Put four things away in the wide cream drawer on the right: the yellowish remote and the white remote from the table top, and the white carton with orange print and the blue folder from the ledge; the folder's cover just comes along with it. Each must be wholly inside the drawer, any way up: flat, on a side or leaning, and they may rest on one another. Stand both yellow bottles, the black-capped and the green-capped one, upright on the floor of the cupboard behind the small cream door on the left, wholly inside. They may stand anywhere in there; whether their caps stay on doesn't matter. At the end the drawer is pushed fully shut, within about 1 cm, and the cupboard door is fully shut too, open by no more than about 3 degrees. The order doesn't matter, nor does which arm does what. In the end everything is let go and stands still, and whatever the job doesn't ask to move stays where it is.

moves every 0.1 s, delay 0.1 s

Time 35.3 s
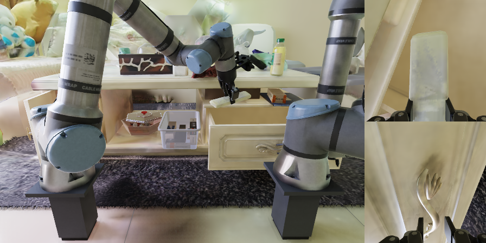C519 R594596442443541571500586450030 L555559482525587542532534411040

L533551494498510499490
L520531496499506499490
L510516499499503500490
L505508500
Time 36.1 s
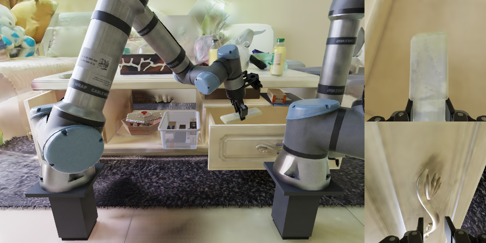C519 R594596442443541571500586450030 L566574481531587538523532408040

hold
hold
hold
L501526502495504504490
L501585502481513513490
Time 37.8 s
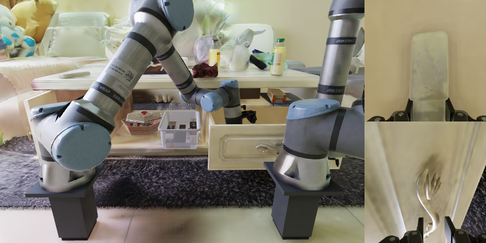C519 R594596442443541571500586450030 L564616479517598499499500400040

L500498500501499500540
L501498500501499500540
L501498500501499500540
L500498499500500500540
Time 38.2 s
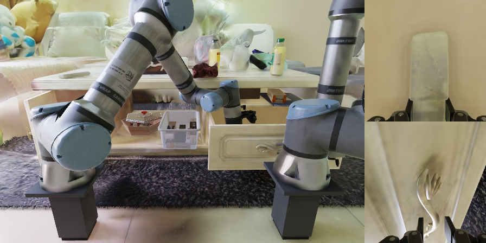C519 R594596442443541571500586450030 L564616480517598500499500400040

L500498499500500500540
L500498500500500500525
L500499500500500500511
hold
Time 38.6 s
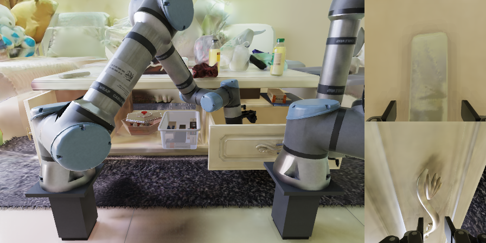C519 R594596442443541571500586450030 L564616479517598500499500400080

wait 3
L496490501502500500500
L485464504508498500500
L470431505515495499500
L455404505521492498500
L446394503524491497500
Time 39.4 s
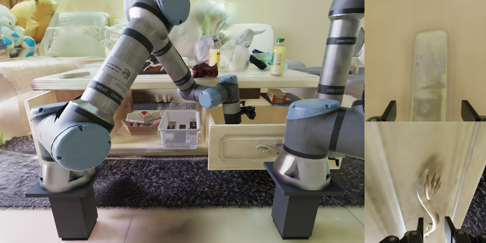C519 R594596442443541571500586450030 L561608480517598506501506400081

L450407500521491497500
L463434499515493498500
L476460499510496499500
L487479499505498499500
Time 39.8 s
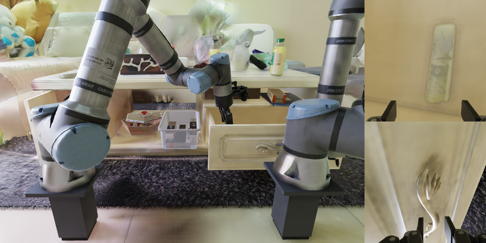C519 R594596442443541571500586450030 L550586481518595524508523403081

L494490499
L497495500
L499498500
hold
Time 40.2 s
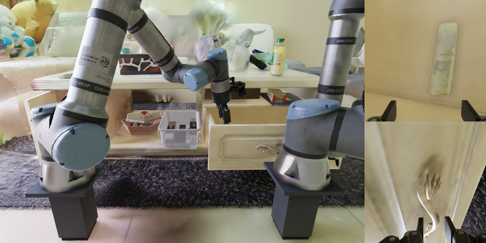C519 R594596442443541571500586450030 L547582480519595527509526404081

hold
L502483503501498498500
L506438509504492491500
L506376513507485482500
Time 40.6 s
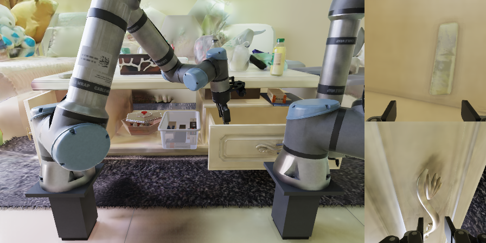C519 R594596442443541571500586450030 L547581480519594528510526404081

L506383512507486482500
L499338507509482475500
L497375503507486480500
L487345495507484475500
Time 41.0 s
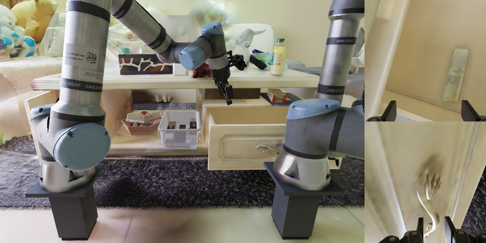C519 R594596442443541571500586450030 L549552483529589536526529408081

L488382494505488481500
L481369487506487479500
L480387485505489482500
L484415488503492486500
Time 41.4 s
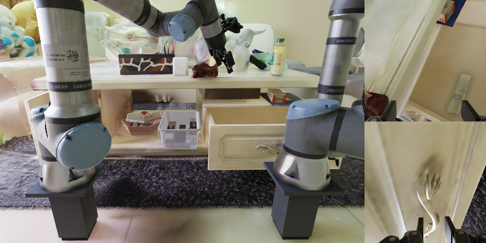C519 R594596442443541571500586450030 L546520482539580545541528413081

L489444491502495491500
L494470495501497495500
L498485497500498497500
L500493499
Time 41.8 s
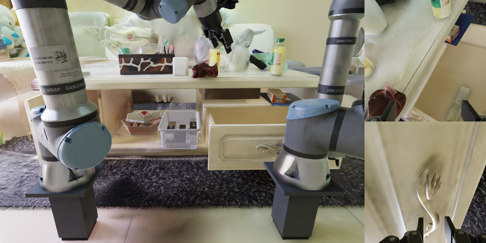C519 R594596442443541571500586450030 L542504480544575549548526416081

L500497500
hold
hold
hold
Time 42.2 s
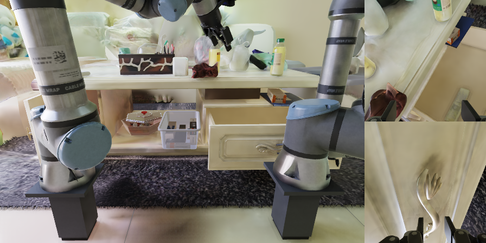C519 R594596442443541571500586450030 L542502480545575549549525417081

L501501515500496498500
L499502551500486490500
L493505598500473481500
L481508638500462472500
L481507619500468475500
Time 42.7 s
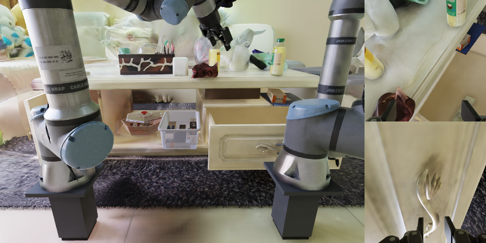C519 R594596442443541571500586450030 L542502490545572554560521422081

L472509622501467474500
L472509600501473478500
L478507572501481484500
L484506546500488490500
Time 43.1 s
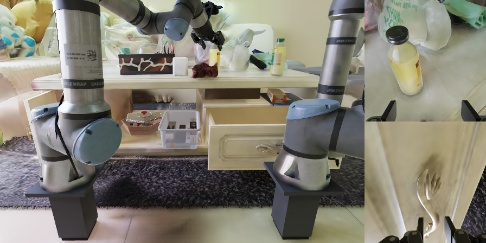C519 R594596442443541571500586450030 L537504519542562566581506442081

L491504525500493494500
L495503512500497497500
L498502506
L499502503
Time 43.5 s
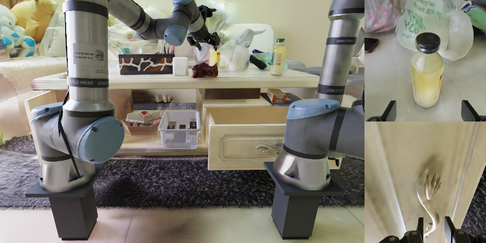C519 R594596442443541571500586450030 L534505528541559569586500449081

L500502501
L500502500
hold
hold
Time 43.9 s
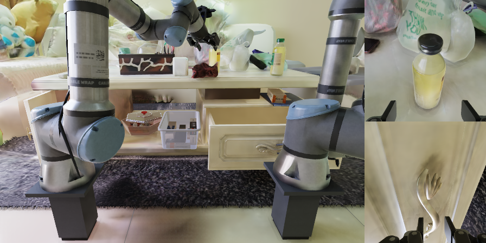C519 R594596442443541571500586450030 L533505528541559570586500449081

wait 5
L507503510
L521512534
L535523556
L538526562
